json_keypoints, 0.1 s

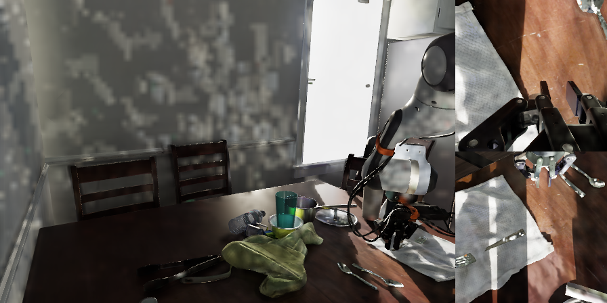R 464 291 76, 2 2 -100, -61 79 1, 26. Camera -574 190 586, 78 59 -22, 60 -80 2
{"arm": {"points": [461.7, 287.7, 195.7, 478.4, 272.7, 75.6, 450.3, 308.7, 75.9]}}

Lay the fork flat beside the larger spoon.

{"arm": {"points": [503.0, 284.7, 188.6, 512.0, 263.2, 68.7, 493.8, 305.6, 68.6]}}
